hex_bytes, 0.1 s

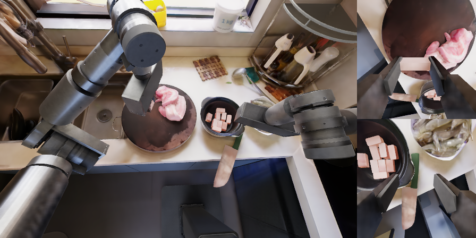R 290 492 193, 20 95 22, 93 -11 -36, 44. L -72 450 247, 0 100 1, 28 0 96, 33. Camera 654, 5 92 40, 100 -5 0

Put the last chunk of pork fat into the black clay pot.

7138568AC81D9088387368008008008008008009AC
